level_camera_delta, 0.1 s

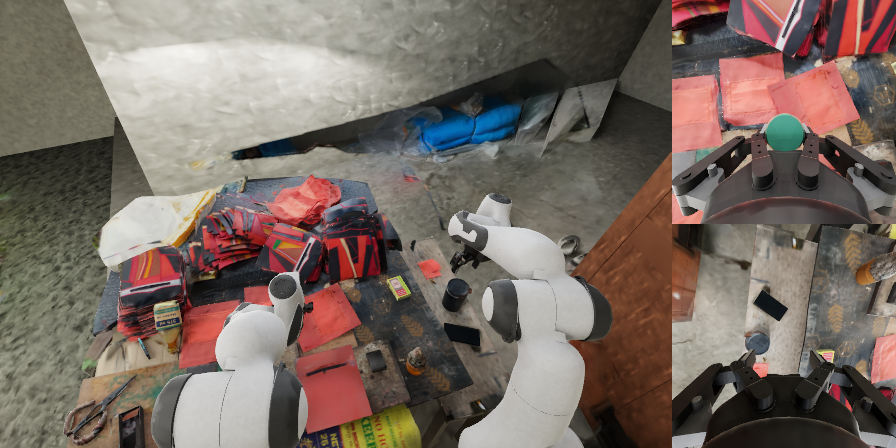R 475 984 804, -8 100 -3, -93 -9 -35, 85. L -142 1016 639, -2 93 36, 100 -1 8, 47. Camera 1194, 0 69 73, 100 0 0

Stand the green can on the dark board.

R500500500500500500501 L578510554499513500460
